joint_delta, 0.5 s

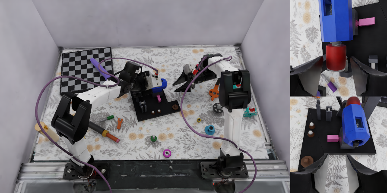R joints 5 132 100 -79 -76 -119, 387 -115 107, -17 96 -24, 97 21 14, 32. L joints -31 102 69 -13 16 51, 390 46 109, 43 -58 -70, -90 -17 -41, 54. Camera -181 24 963, 51 2 -86, 0 -100 -2

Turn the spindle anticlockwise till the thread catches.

R500500500500500500501 L488528520494466496499
